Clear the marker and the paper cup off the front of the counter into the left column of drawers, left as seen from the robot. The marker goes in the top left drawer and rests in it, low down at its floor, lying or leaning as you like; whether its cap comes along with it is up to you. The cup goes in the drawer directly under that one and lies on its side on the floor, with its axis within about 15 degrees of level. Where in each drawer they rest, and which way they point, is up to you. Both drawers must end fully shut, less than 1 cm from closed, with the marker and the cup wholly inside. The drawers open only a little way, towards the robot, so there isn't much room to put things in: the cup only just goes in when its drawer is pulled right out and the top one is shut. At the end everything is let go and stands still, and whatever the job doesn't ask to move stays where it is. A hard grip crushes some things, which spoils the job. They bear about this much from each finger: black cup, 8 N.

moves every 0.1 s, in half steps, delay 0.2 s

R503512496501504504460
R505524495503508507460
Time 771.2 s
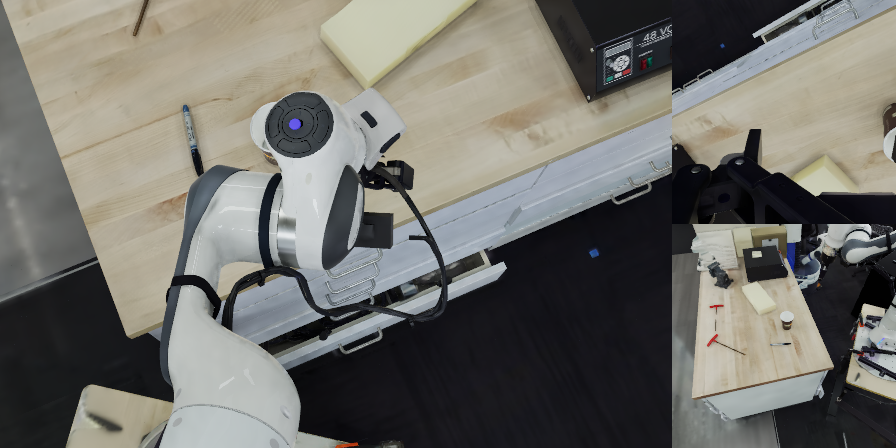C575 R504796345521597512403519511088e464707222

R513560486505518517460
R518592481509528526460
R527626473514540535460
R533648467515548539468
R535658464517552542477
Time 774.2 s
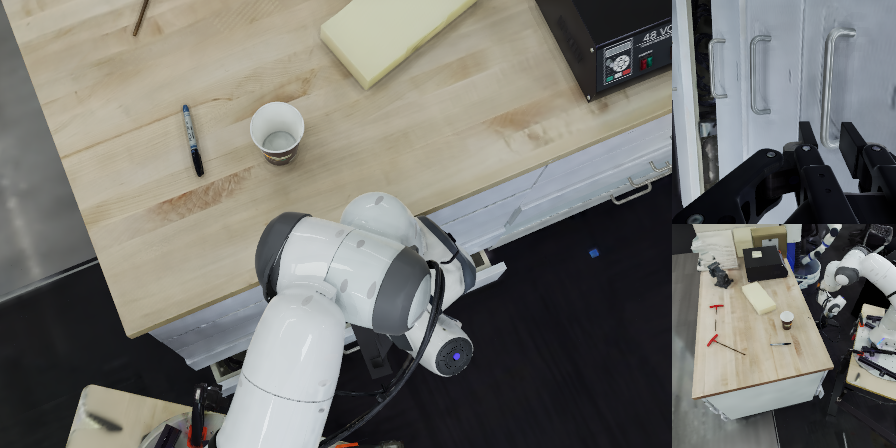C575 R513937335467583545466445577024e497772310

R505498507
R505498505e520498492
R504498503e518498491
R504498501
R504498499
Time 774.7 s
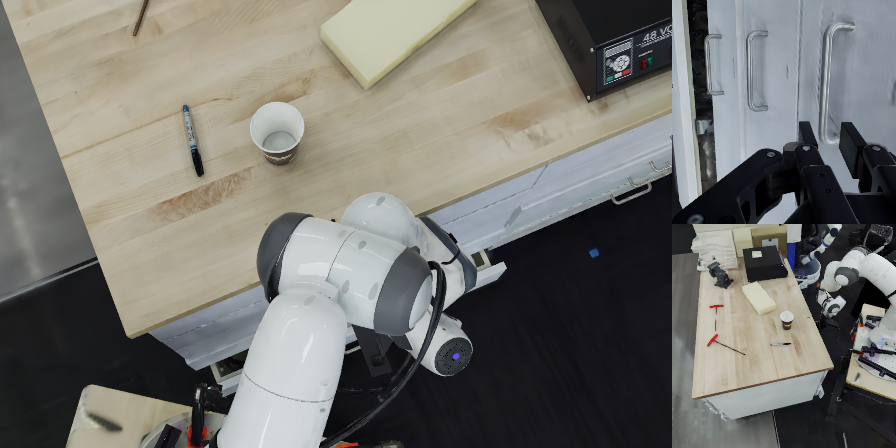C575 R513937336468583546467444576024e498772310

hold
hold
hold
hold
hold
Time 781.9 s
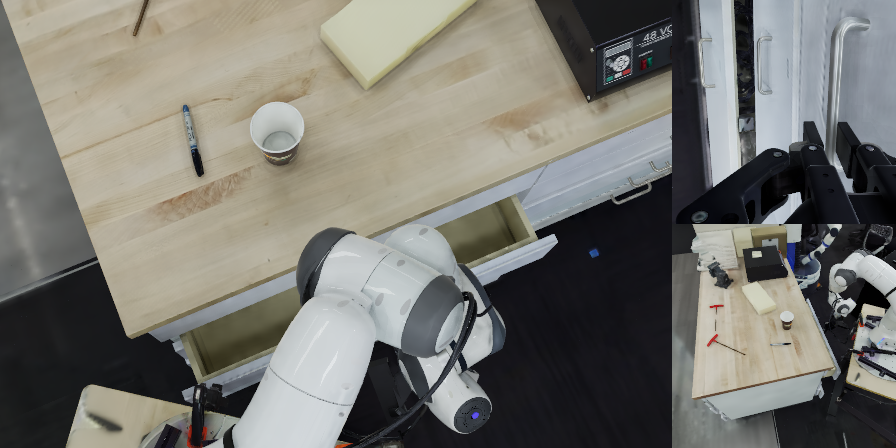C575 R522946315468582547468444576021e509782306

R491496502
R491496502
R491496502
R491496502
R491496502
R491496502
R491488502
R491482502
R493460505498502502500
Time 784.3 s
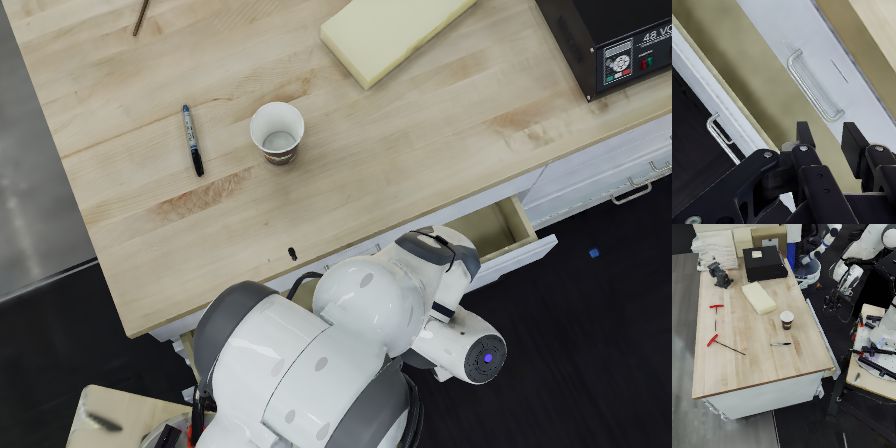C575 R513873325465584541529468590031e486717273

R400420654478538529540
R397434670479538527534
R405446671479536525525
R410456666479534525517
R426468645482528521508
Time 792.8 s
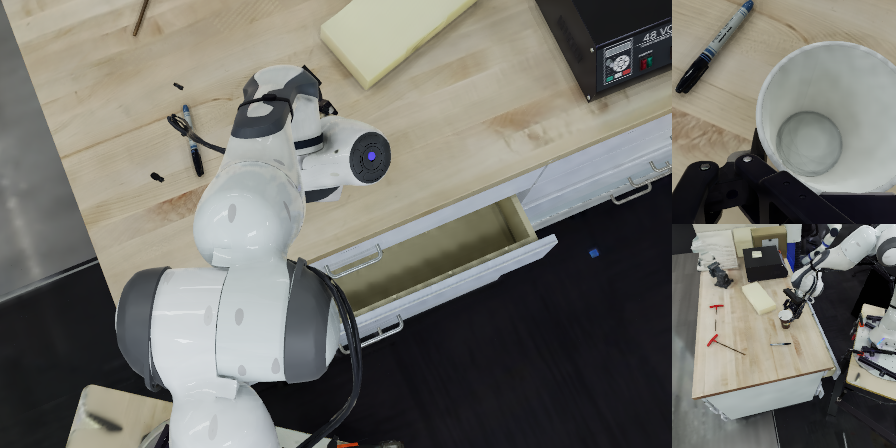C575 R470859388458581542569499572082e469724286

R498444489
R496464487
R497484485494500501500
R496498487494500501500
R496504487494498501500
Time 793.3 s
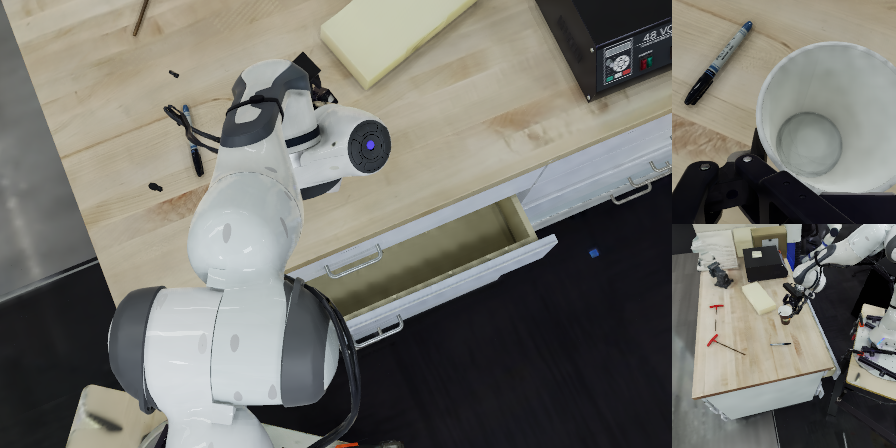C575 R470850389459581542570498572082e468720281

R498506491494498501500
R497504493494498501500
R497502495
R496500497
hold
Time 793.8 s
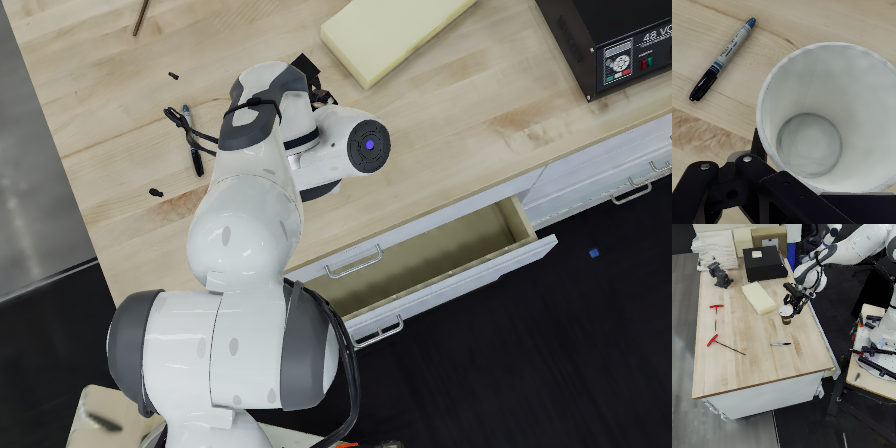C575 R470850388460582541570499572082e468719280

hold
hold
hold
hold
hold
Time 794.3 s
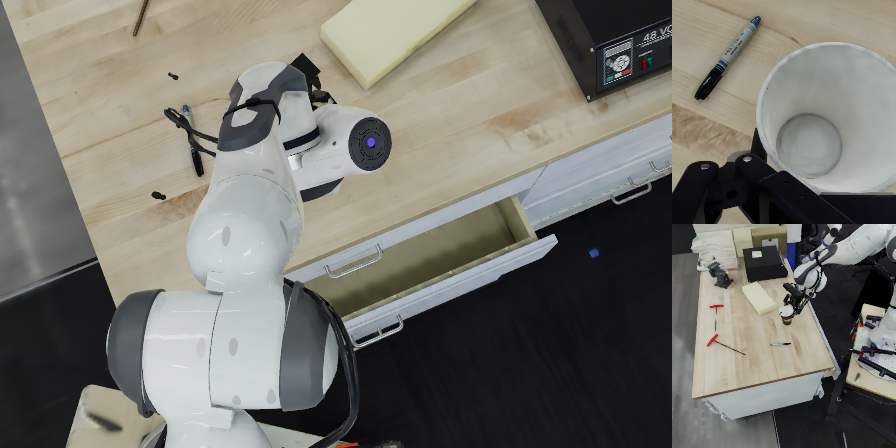C575 R470850387459582539569500572082e468719280

hold
R511500498
R521500494500502500500
R555500478500506500500
R584500463500508500500
R618502445500512500500
R639500430502512500500
R650500424504512501500
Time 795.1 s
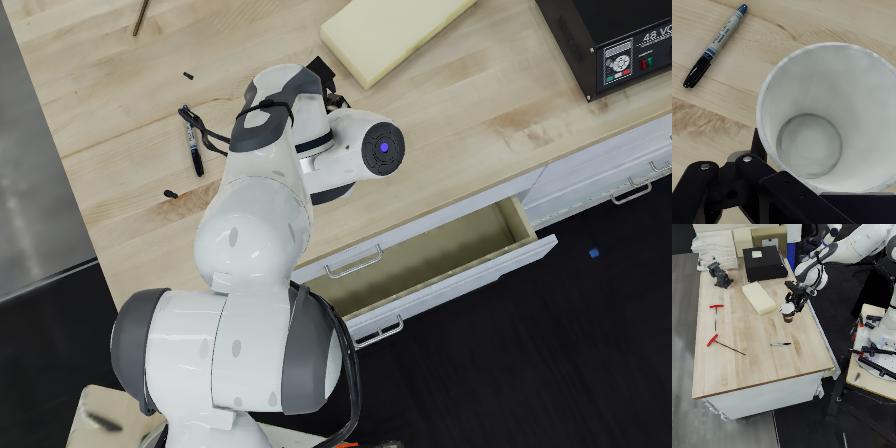C575 R478850385461583540572501569082e470719279

R651498420504512501500
R649498422504512501500
R644498425502510500500
R644500427502510500500
R643500429502510498500
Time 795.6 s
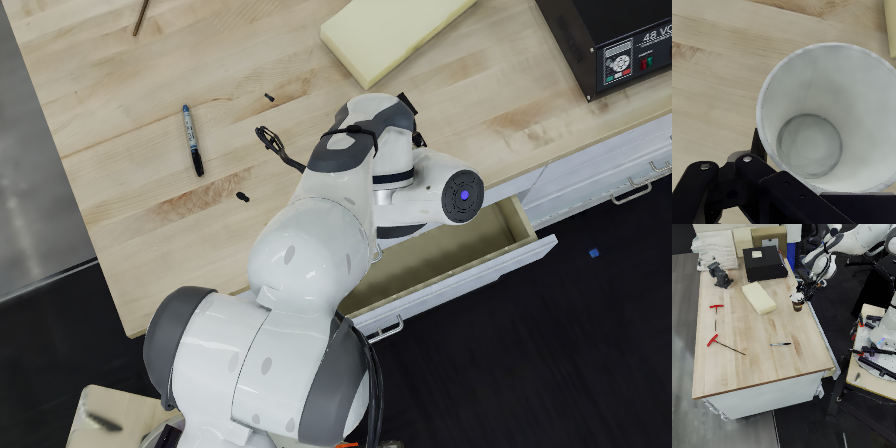C575 R507850373465582544579501561082e478718276

R645502431502510498500
R649504434502510498500
R645516442502510498500
R643528451502510498500
R627556465500510498500
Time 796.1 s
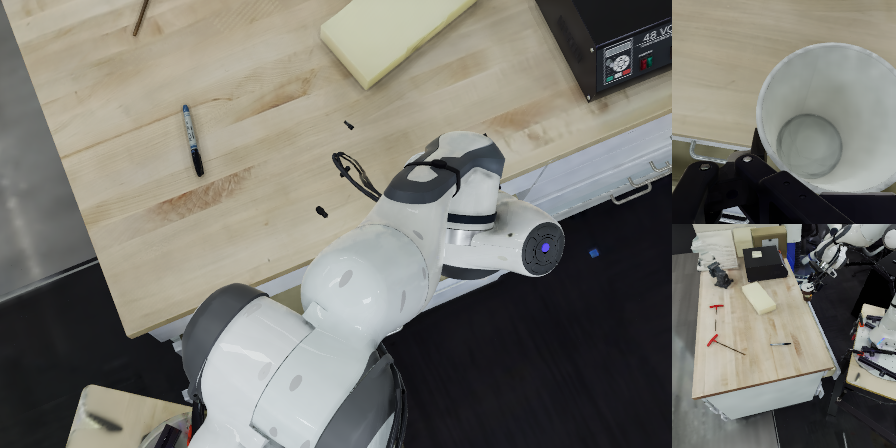C575 R534849359469582548585502553082e485718273

R612576476501508496500
R591606493501508496500e569572568
R576626508503508496500e572584574
R557652523503508496500
R545672531503508496500
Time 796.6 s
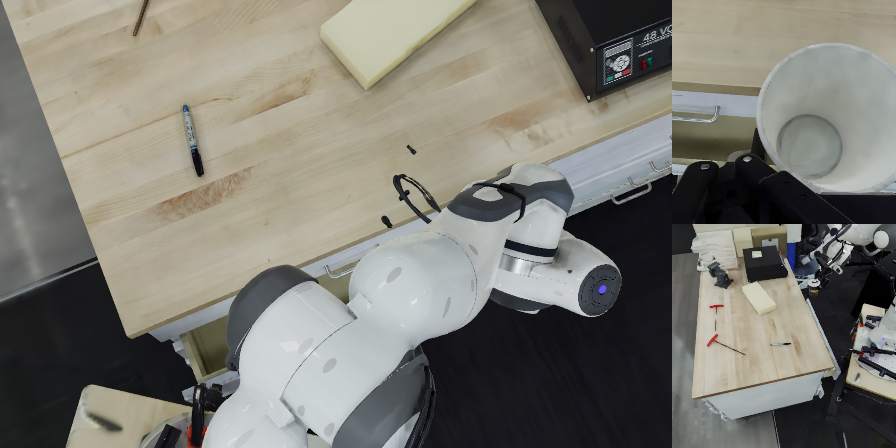C575 R554857350472582549589502546082e494724278

R538684538503508496500
R533692539503508494500
R532686536503508493500
R528678534503506493500
R525662529503506493500
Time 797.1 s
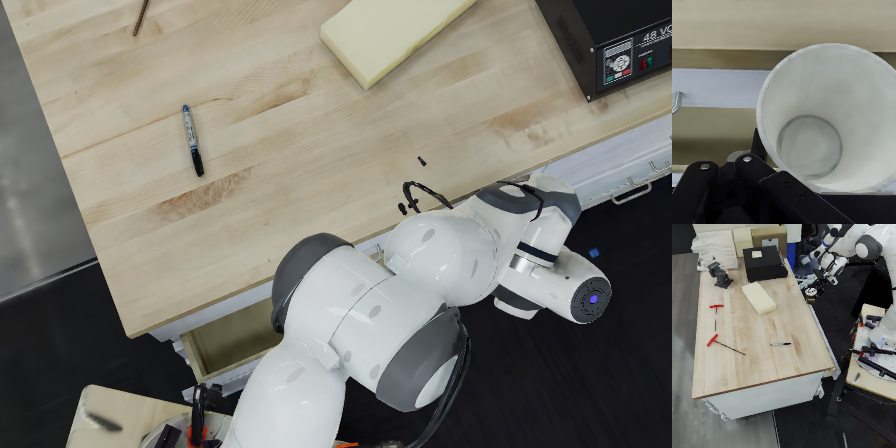C575 R558883353473582551591504542082e504740291

R523650527503504493500
R522638522503504493500
R521630518503504493500
R520624514503504493500
R519622510505504493500e542604504
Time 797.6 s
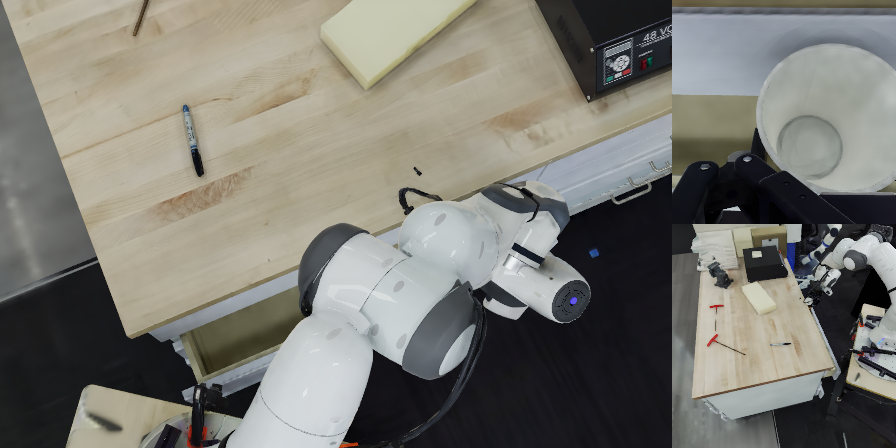C575 R558908356474582550591504541082e510760299

R517614507505504495500e541600499
R517608507505506495500
R519596506505506495500
R517586507505506493500
R513576507503504493500
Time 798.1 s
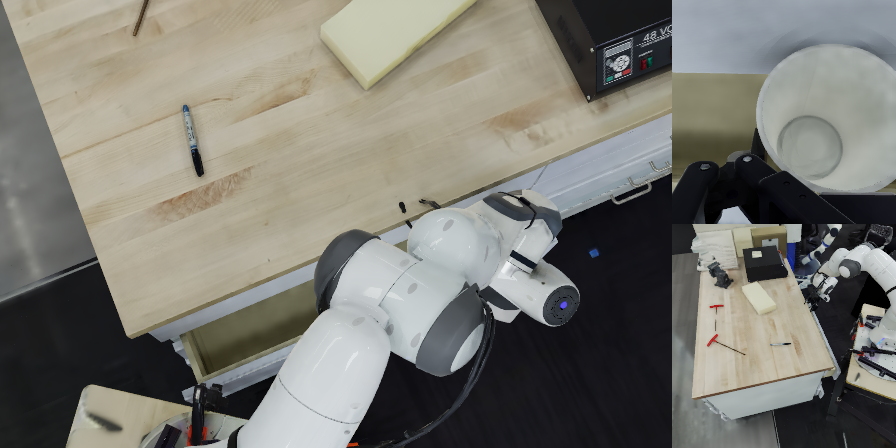C575 R559924357473582550591504542082e514774301

R511568506501504492500
R511560504496506491500
R509556504490506488500
R508548501488506490500
R502542500488506490500
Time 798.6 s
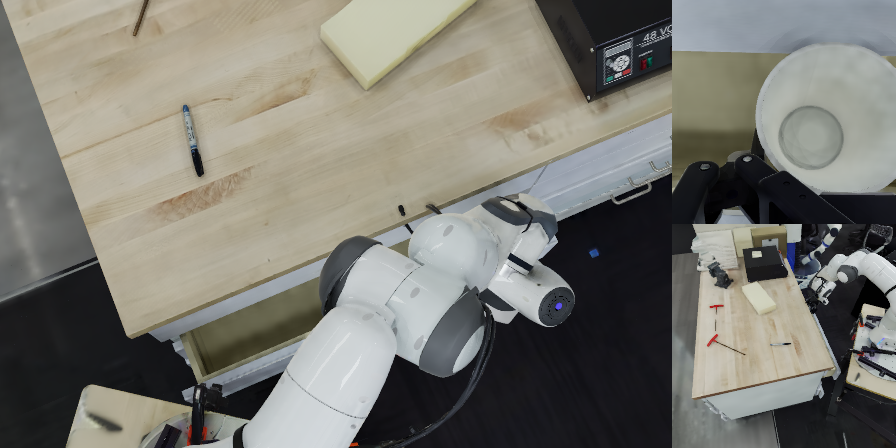C575 R560933358475583550591502542082e515782302

R500536498491504492500
R500530498495504495500
R500526498496504497506
R498526498496504497506
R498526498496502497505
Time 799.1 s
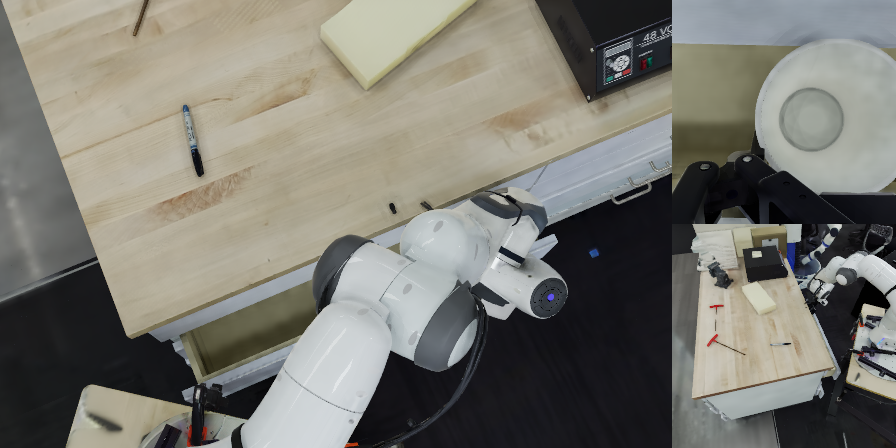C575 R561936359478586547591501541082e513785303

R499524494
R499520494
R501512494
hold
hold
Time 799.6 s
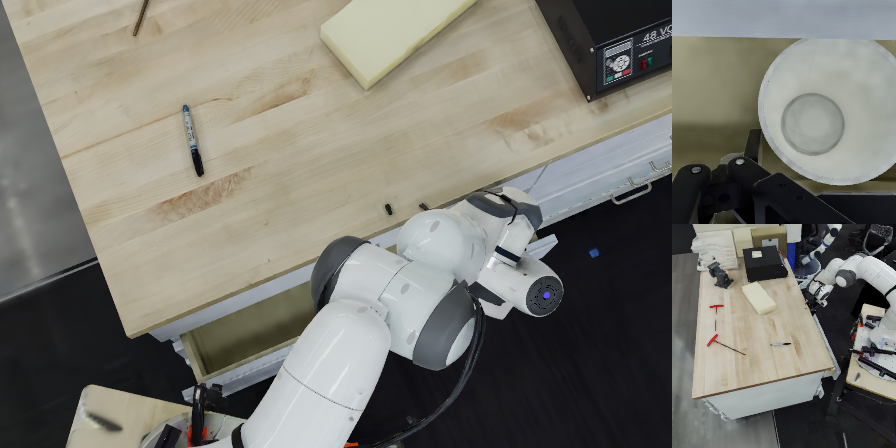C575 R560939359479587545591501541088e513787303

R502494502
R500494502
R500494500
R500494500
R500494500
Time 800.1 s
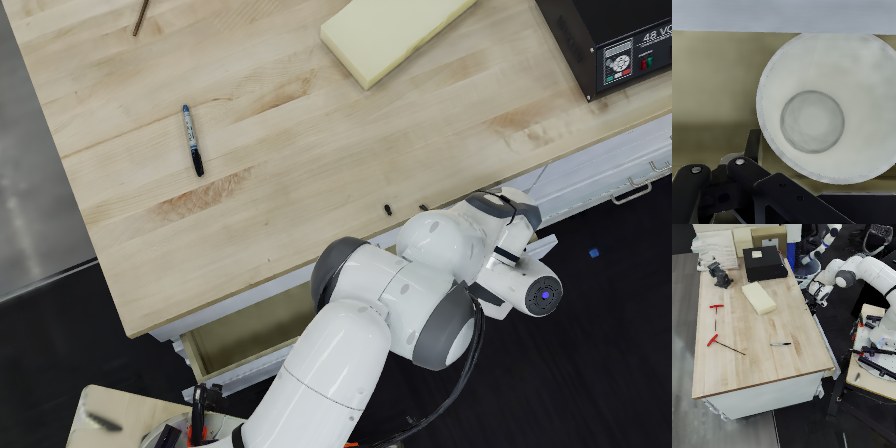C575 R561940359480587545591500540088e513788303

R500494500
R500494500
R498494500
R498494500
R498496500
R498496500
R496498497
R496498497
R497500495
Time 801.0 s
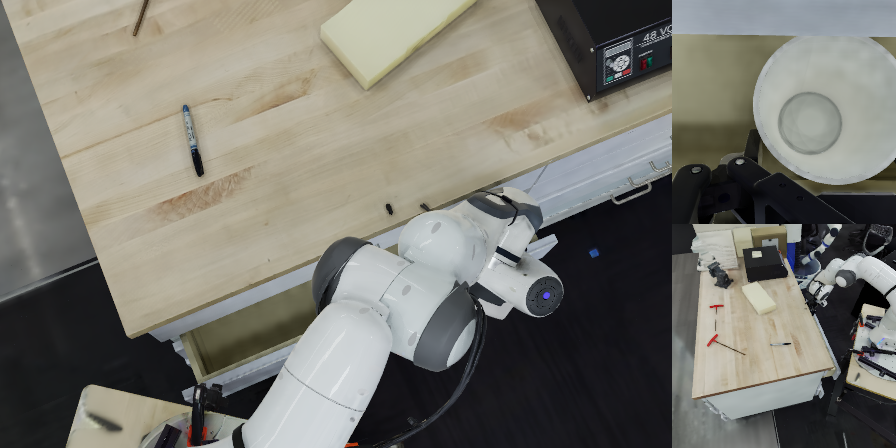C575 R561939359480587546592500540088e513787303

R496500497
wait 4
R500492498
R503484496
R505464493
R508444489
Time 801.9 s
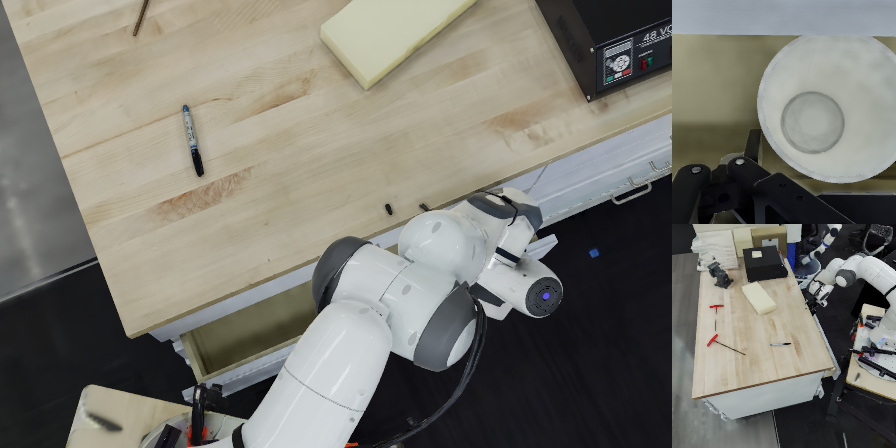C575 R560939358480587545592501540088e513786303

R507430485
R505424483
R489438482500498502460
R475454483500498502460
R450478483501496504460
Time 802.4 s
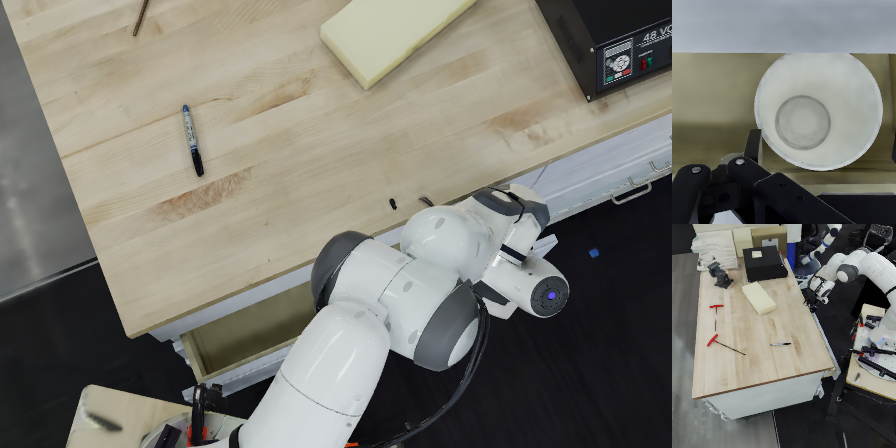C575 R562929358481587546592499539086e513779303

R431492487503496505469
R430510493504498503479
R439522499504498503488
R457536502
R473546505
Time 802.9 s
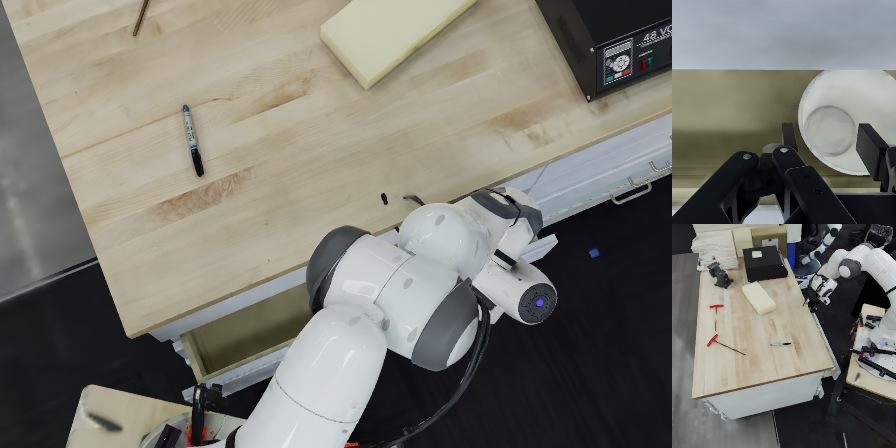C575 R553926356478585548592501540045e512772302

R477548502
R476550498
R473546491
R470538486
R465532481
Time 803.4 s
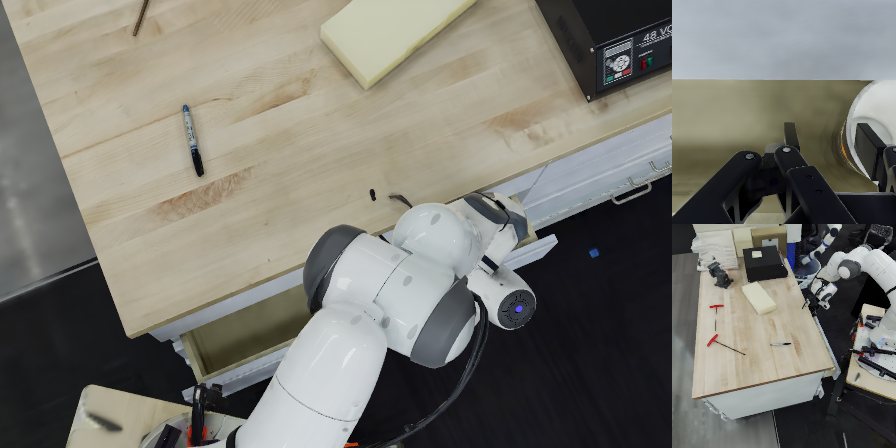C575 R545931356477584549592502540044e511773303

R463528479
R461524479
R462522477499500496500
R462518475502500498500e502500498
R460512472506500499500e509498494
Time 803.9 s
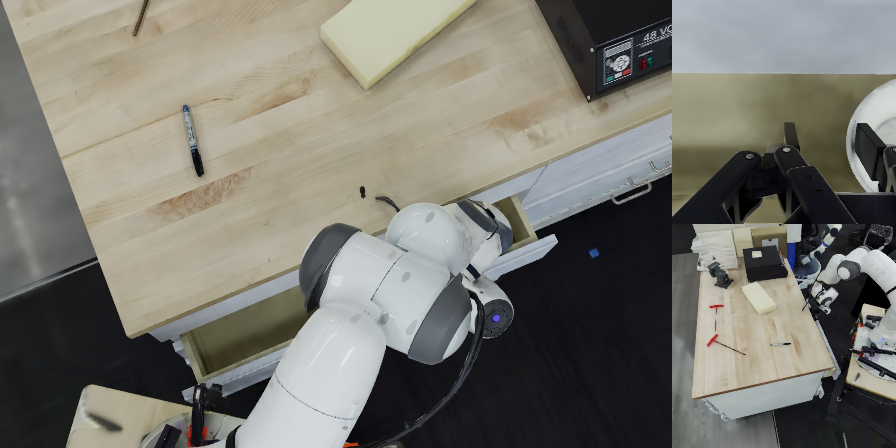C575 R536935352477584549592502540044e510774304

R463508471510500502500
R465502471514502503500
R476482467513502505500
R487466461513502505500
R506442456512502502500
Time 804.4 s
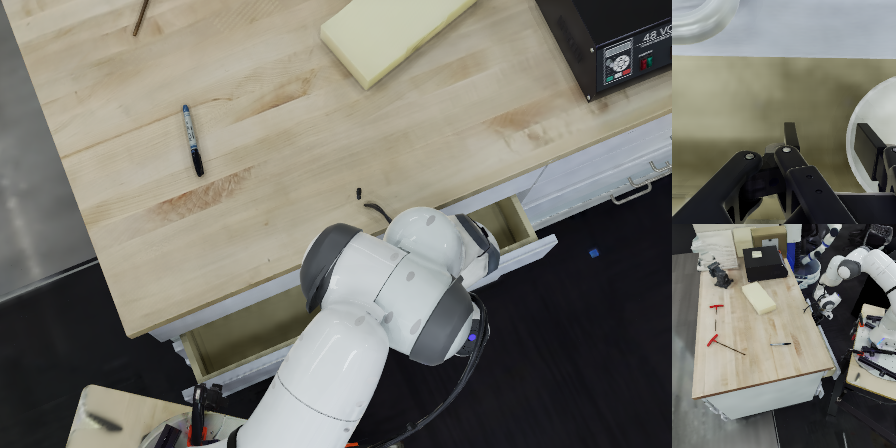C575 R527938347476582552591501541044e511774303

R519424451508502501500
R525420454506504501500
R525422456
R516438466
R511454476
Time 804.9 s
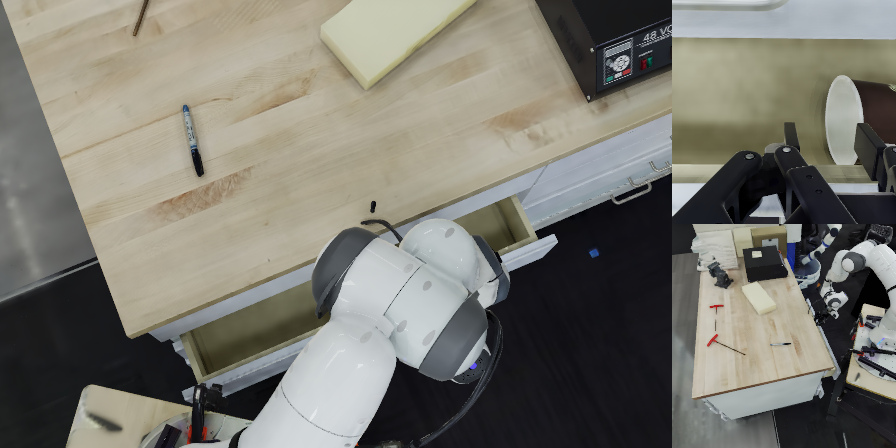C575 R527929338476580555592501539044e514766299

R507472485
R505486493
R507494497
R511498498
R510498500
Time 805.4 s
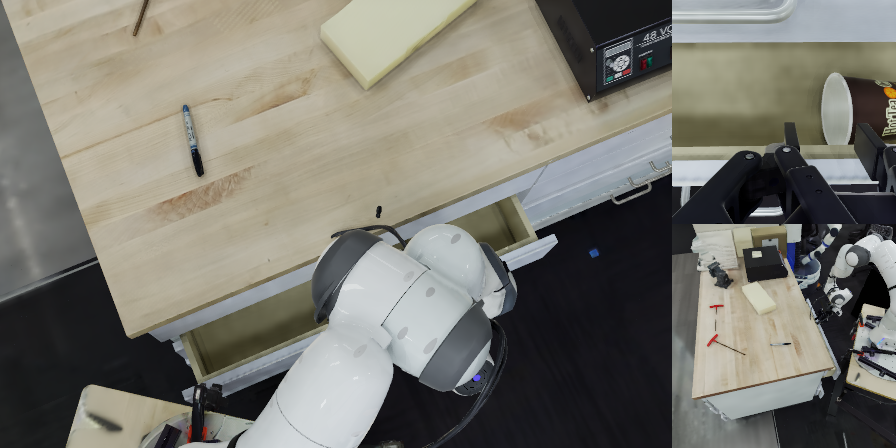C575 R527922334477580556592500538044e514758296

R512498500
R512498500
R510500502
R506502503
R503502505
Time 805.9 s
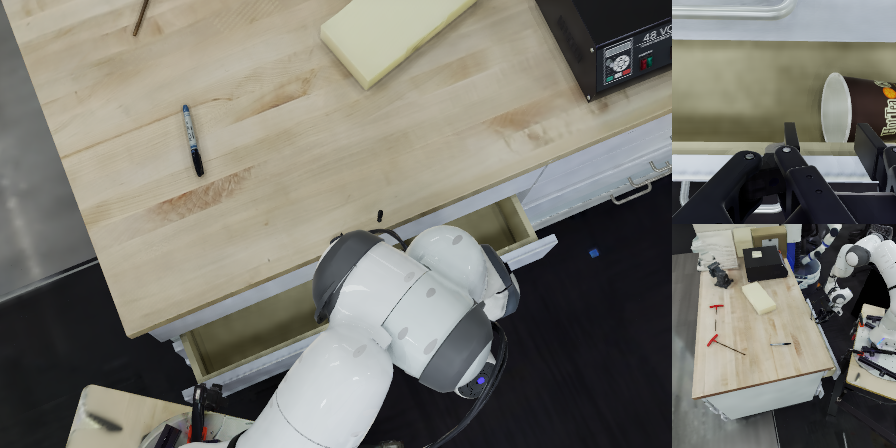C575 R528922334475579556592500540044e514758296

R501502504
R501502504
R500504502
R500504502
R498504500
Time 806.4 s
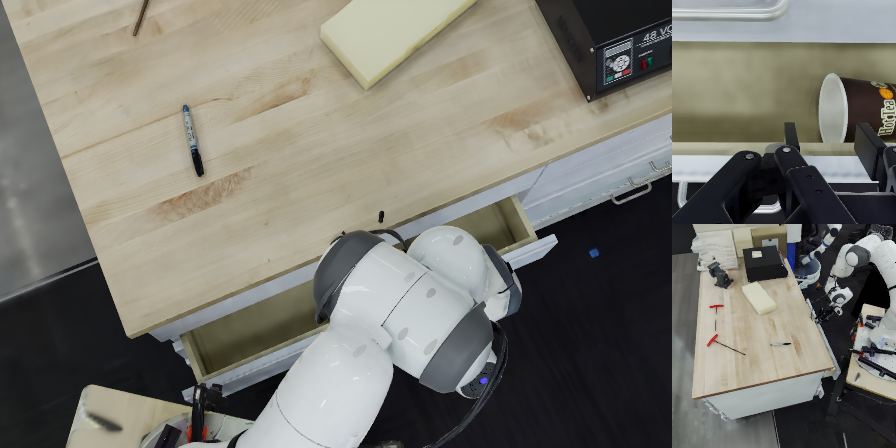C575 R529922334475579556592501540044e514758296

R498504500
R498504500
R498504500
R498504500
R509504494
R521502486
R555500469
R584500453
R592514452
R588532455
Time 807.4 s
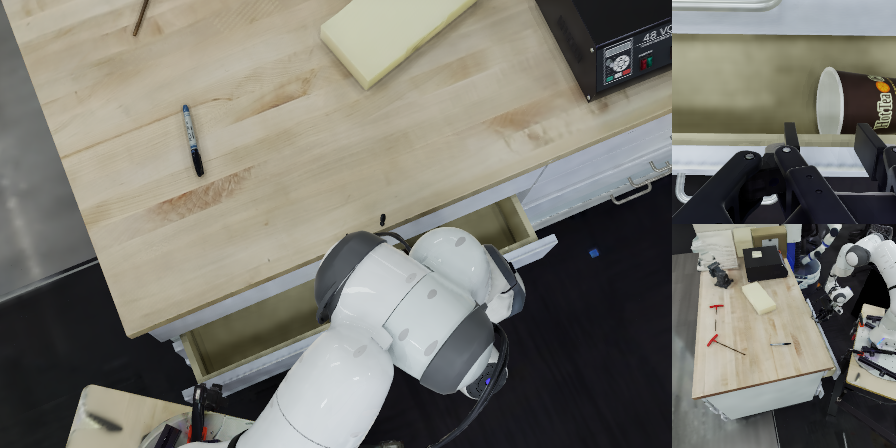C575 R532922332475580555591501540044e515759295

R562564473
R539590489
R517590509
R504582523
R498554534
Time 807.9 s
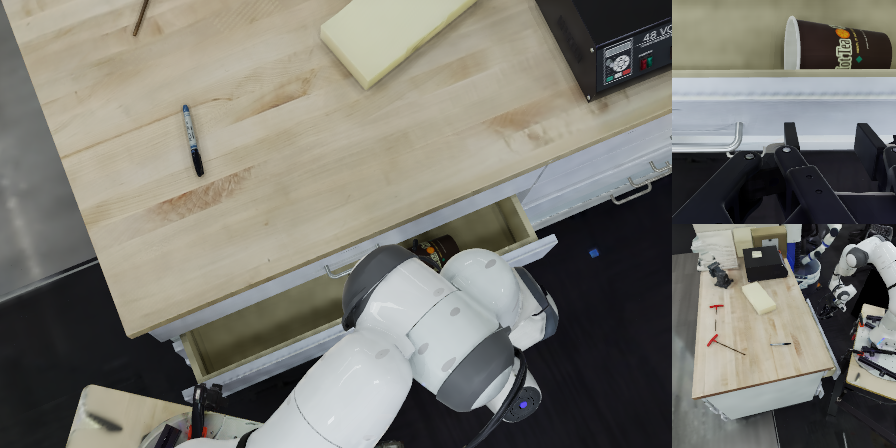C575 R545928325476579556592501539044e522765292

R497530540
R497514538
R497506536
R493504539
R487506548
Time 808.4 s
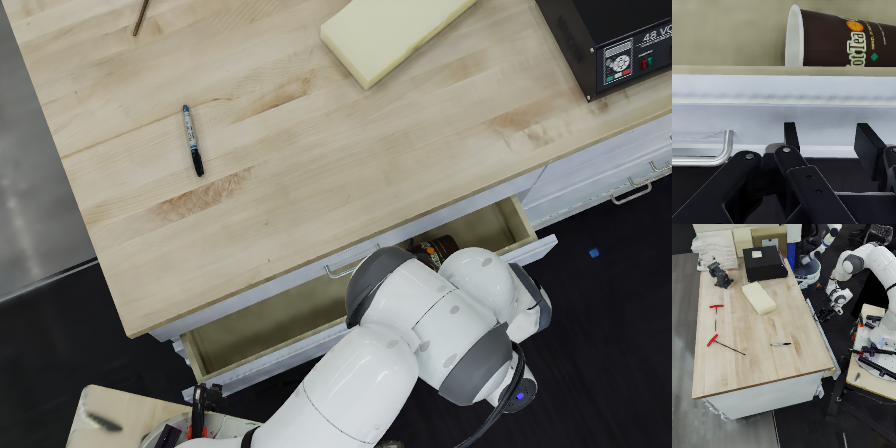C575 R543936330473578556591502541044e523774295

R474504574
R464504597
R456504618
R449504629
R453504621
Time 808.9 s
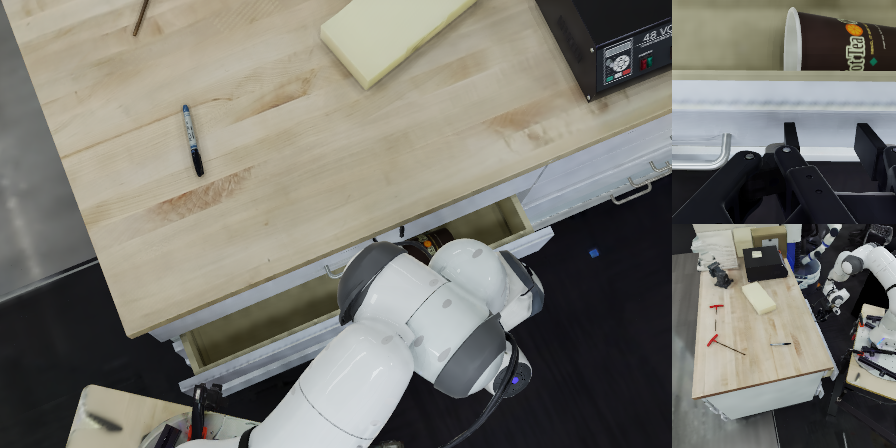C575 R541936336474579555592502540044e520774297

R459504610
R470504584
R481506559
R493508535501504496500
R501508518501506496500
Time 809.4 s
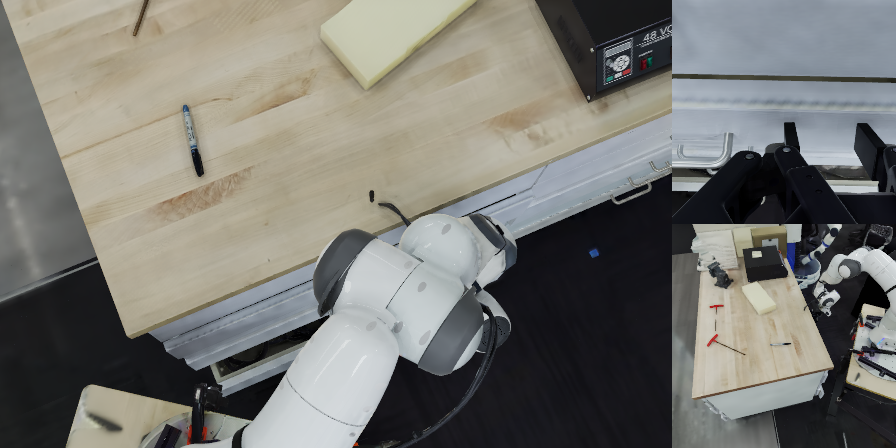C575 R533935354473579555591502542044e514776302

R506510509499506496500
R507508507499506496500
R505508507499506496500
R505506507499504496500
R505506505499504496500
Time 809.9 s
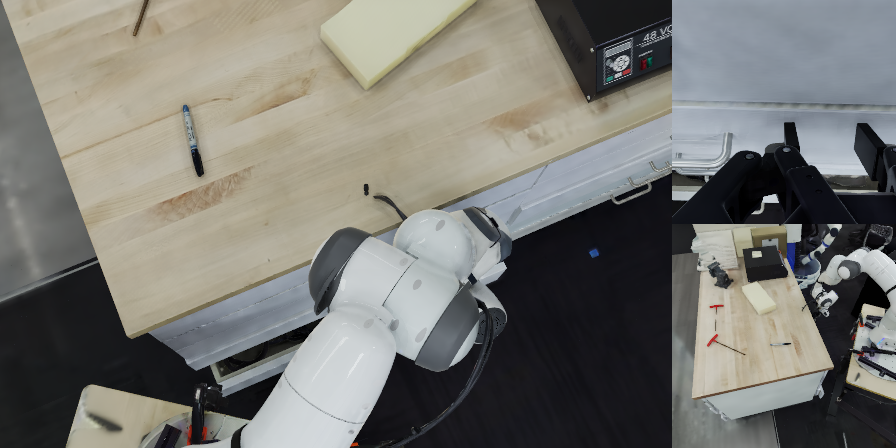C575 R532936357472578556591502542044e513777303

R505506505499504496500
R503506505
R499506504
R500504502
hold
hold
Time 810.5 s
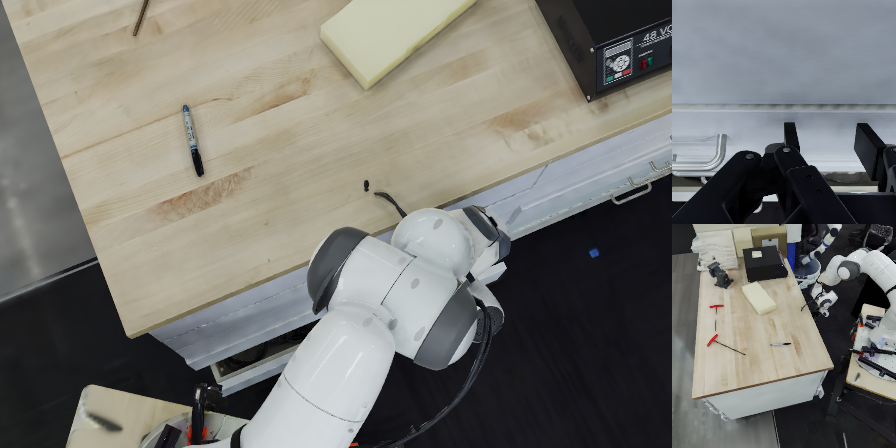C575 R533936357475579556592501540044e512777303

hold
hold
R499490496502496498480
R500484488505494497480
R500462465505486493483
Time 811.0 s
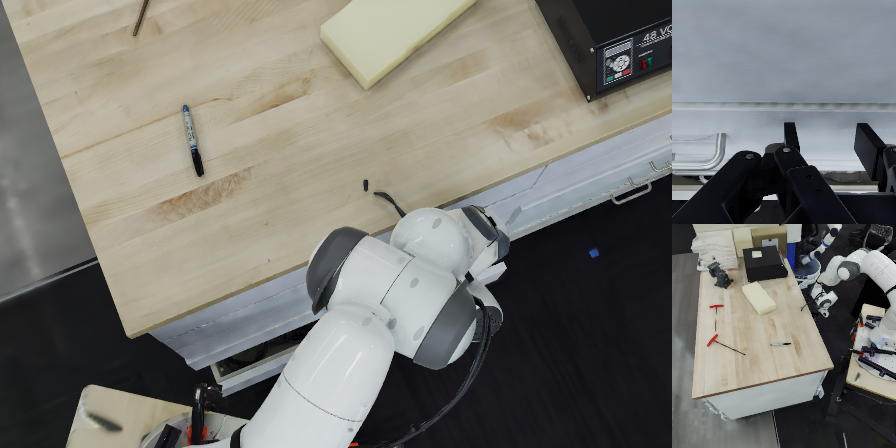C575 R533937357475579556592501540043e512777303

R500440445508480489492
R501412417511470486500
R503388397514464482500
R492378399517454477500
R479376405517446475500
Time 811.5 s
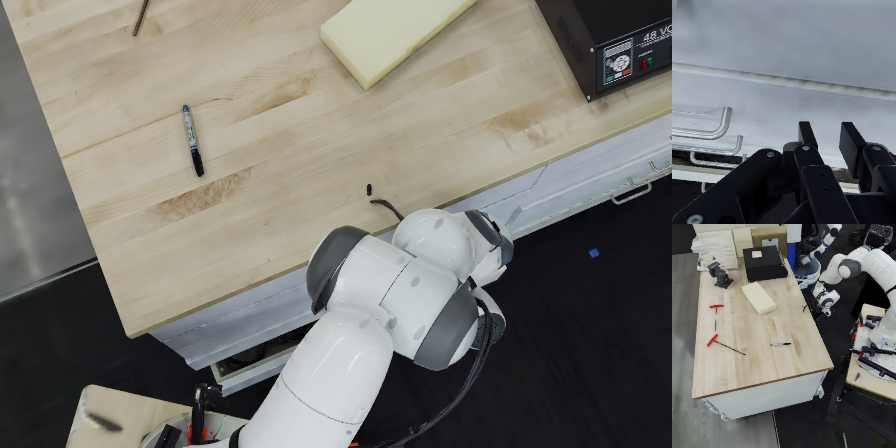C575 R534933352476580555586491551024e512773302

R455386426520434469500
R440398442521426465500
R429408456521420461500
R423416463520416459500
R423420467520414457500
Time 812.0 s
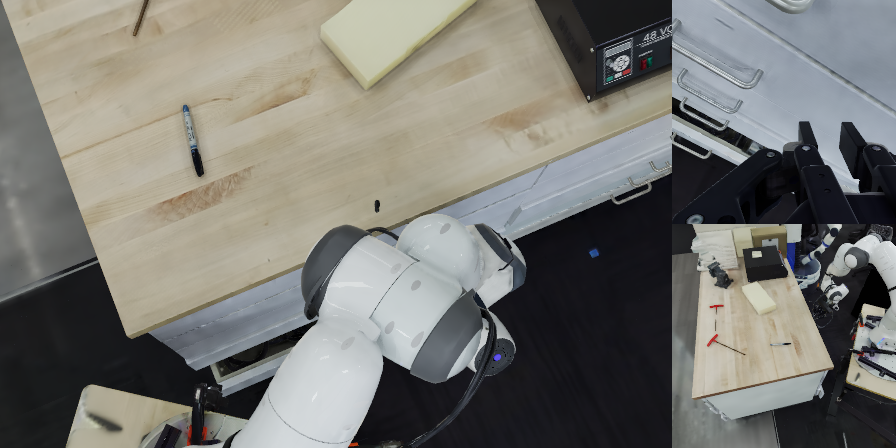C575 R532918341474580555558467575024e510757298

R424422470520412457500
R433428467518418459500
R441432467518424461500
R452440465514436468500
R462446464511446472500
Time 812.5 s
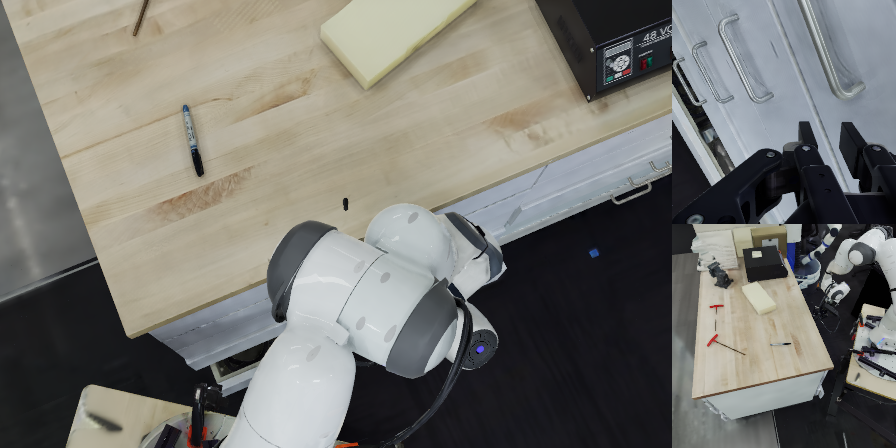C575 R521908340470581551502447585024e502747297

R472456466506460479500
R480464468503472486500
R487470469500482492500
R493476470499490496500
R497480473498492498500
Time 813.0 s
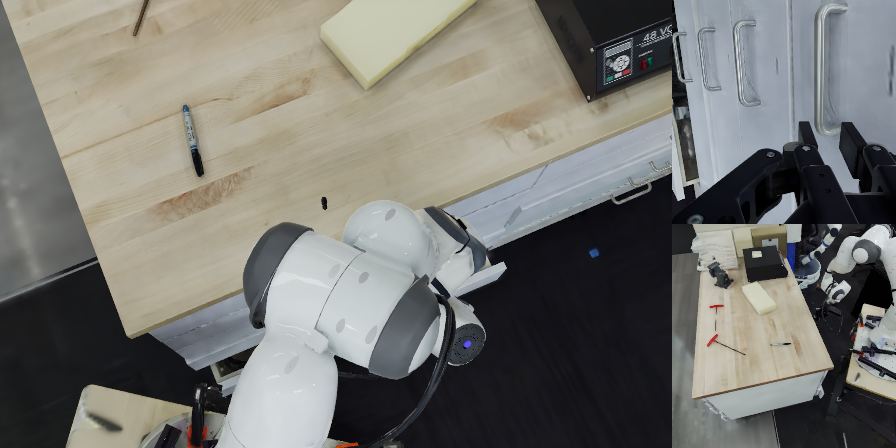C575 R515903339469581549471443577024e496741296

R499480473496494499500
R499482475
R499482475
R498482479
R496486487
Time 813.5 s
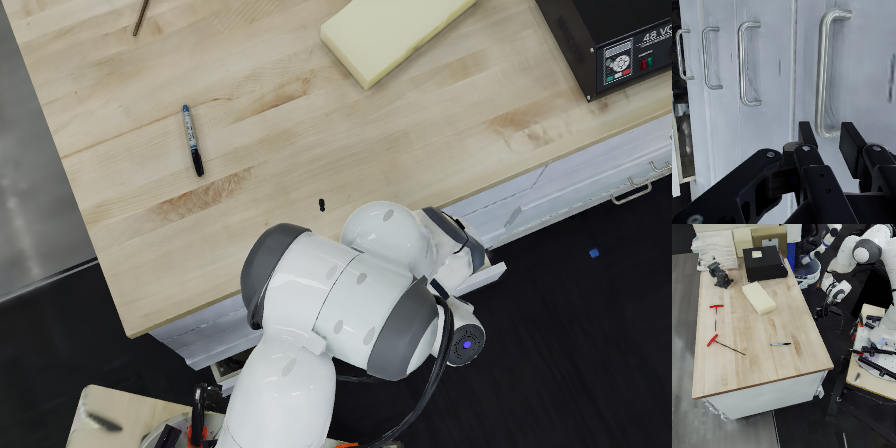C575 R514902338469582548467443576024e496740295

R497490493
R496496499
hold
R500504502
R502506500
